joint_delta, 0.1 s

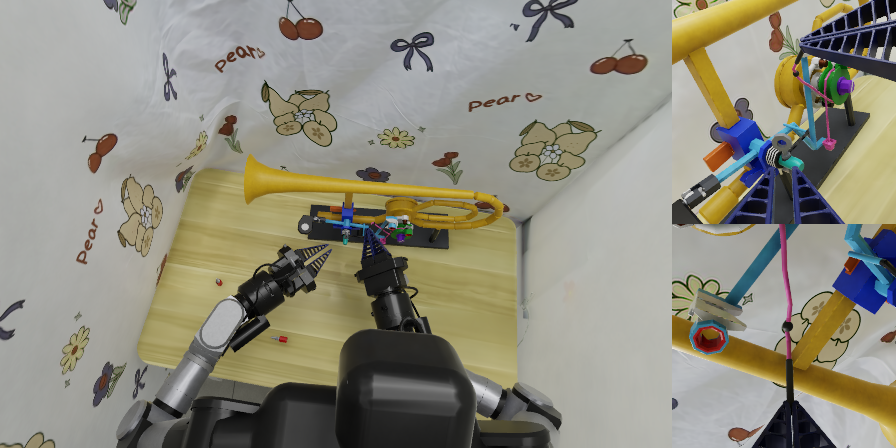R joints -25 -28 58 -107 -109 -48 -27, 469 -3 265, 96 27 2, -22 81 -54, 4. L joints -3 38 -16 -107 -68 -22 5, 437 94 220, 68 -73 -9, -72 -64 -26, 13. Camera 20 56 1292, 41 2 -91, 7 -100 1

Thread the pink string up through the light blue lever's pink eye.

R514525474485485474535496
